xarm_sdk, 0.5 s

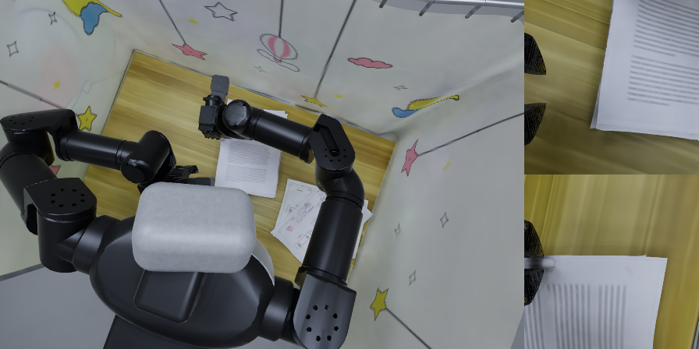R 326 113 76, 0 0 -100, 20 -98 0, 9. L 164 152 66, 21 -14 -97, -93 -32 -16, 27. Camera 176 -77 1125, 7 2 -100, 33 -94 0
right.set_servo_cartesian([326.4, 112.9, 76.2, 179.9, -0.1, 11.4])
right.set_gripper_position(82)
left.set_servo_cartesian([164.1, 152.4, 65.7, -170.5, -11.4, -73.0])
left.set_gripper_position(251)

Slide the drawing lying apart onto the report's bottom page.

right.set_servo_cartesian([325.4, 113.1, 32.0, 179.7, 0.0, 11.5])
right.set_gripper_position(0)
left.set_servo_cartesian([169.8, 167.1, 68.0, -166.2, -10.7, -70.0])
left.set_gripper_position(297)
